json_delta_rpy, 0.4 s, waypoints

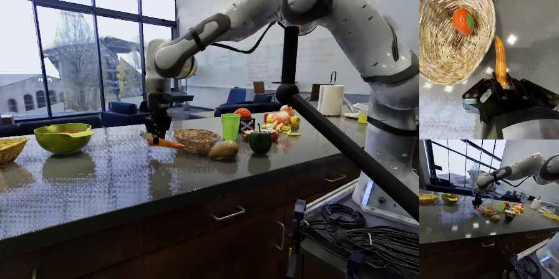R 598 389 50, -2 5 -100, -42 91 5, 31. Camera -225 815 279, 76 -61 -24, -63 -78 0

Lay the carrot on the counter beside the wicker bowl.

{"arm": {"position": {"x": 2.2, "y": 1.8, "z": -0.9}, "rotation": {"roll": 0.5, "pitch": 0.3, "yaw": 0.2}, "grip": 0.00}}
